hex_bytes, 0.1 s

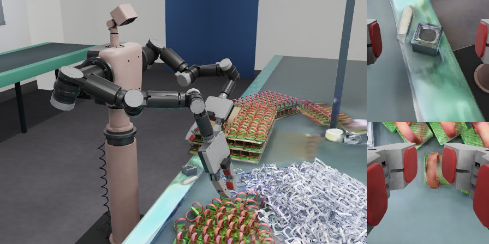R 190 844 1464, 33 94 11, -52 28 -81, 34. L 75 769 1805, -46 64 -61, -79 3 62, 106. Camera 898, 0 34 94, 100 0 0

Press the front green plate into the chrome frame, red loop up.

7F780F83E800800800ADC80080080080080080000E
